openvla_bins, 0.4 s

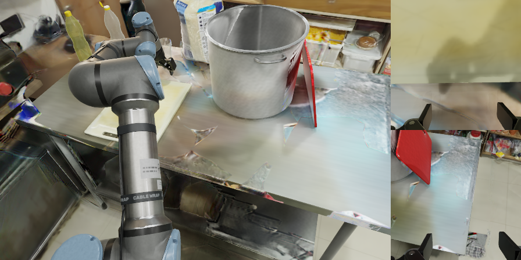R 517 -71 493, 17 26 95, 98 7 -20, 88. L -151 -272 1315, 18 48 86, -93 -20 30, 87. Camera 773, -9 -69 -72

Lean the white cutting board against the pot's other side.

128 128 128 128 128 128 255 128 129 129 128 128 128 255
